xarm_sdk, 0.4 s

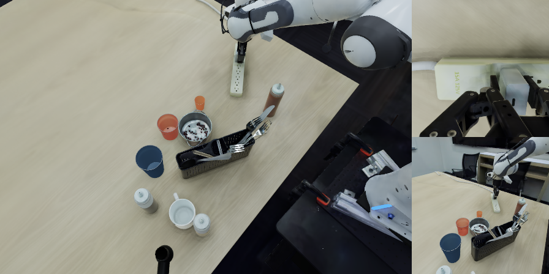R 713 -91 47, -1 -1 -100, -64 77 0, 35. Camera 237 549 894, 33 -30 -90, -69 -73 -1
arm.set_servo_cartesian([713.0, -91.1, 47.1, 179.9, -1.0, -140.2])
arm.set_gripper_position(335)

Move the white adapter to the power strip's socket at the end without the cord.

arm.set_servo_cartesian([715.9, -90.8, 39.0, 180.0, -0.1, -140.7])
arm.set_gripper_position(275)
